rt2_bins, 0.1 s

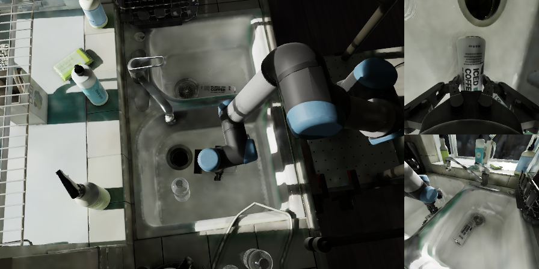R 483 135 -4, -22 -13 -97, -17 -97 17, 55. Camera 596 414 1309, -4 -30 -95, -99 13 0

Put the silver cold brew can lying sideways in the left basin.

0 128 128 128 128 128 127 52
